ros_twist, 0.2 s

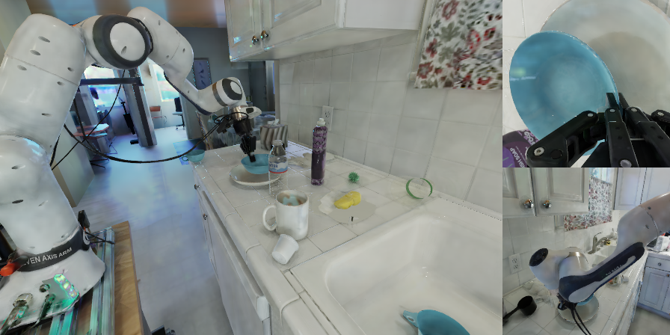R 633 111 71, -4 -48 -88, 6 87 -48, 4. Camera 217 -602 377, 46 80 -38, 85 -52 -7

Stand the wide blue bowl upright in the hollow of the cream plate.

twist: {linear: {x: 0.006, y: -0.034, z: -0.042}, angular: {x: 0.00, y: 0.00, z: 0.00}}
gripper: {position: 0.000}
